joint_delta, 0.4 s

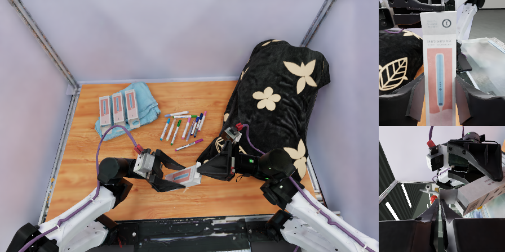R joints 38 53 36 26 -42 98, 140 -20 357, 17 98 12, -2 12 -99, 1. L joints -32 64 24 61 67 -21, 139 30 274, -17 -97 15, -98 17 2, 48. Camera -34 21 902, 49 -2 -87, -2 -100 1

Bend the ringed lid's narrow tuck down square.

R506505485536508506499 L499498500494502502490
